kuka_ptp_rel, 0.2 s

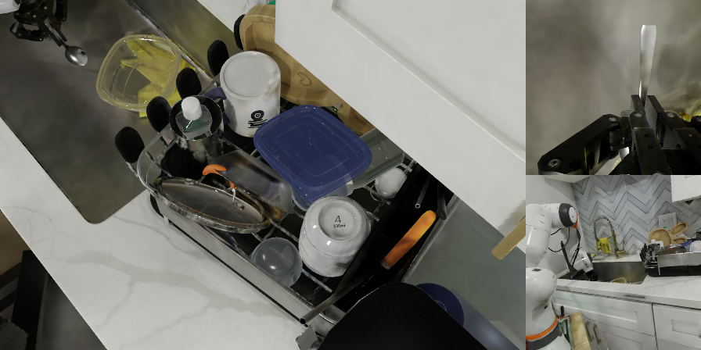R joints 46 33 11 -118 -37 154 137, 327 508 -147, 17 0 -99, 75 65 13, 11. Camera 692 -313 780, 3 46 -89, 100 -7 0

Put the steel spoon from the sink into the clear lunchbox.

PTP_REL {A1 0.11, A2 -2.27, A3 -4.10, A4 -2.03, A5 -5.45, A6 -1.43, A7 -1.96}
GRIP(0.2)
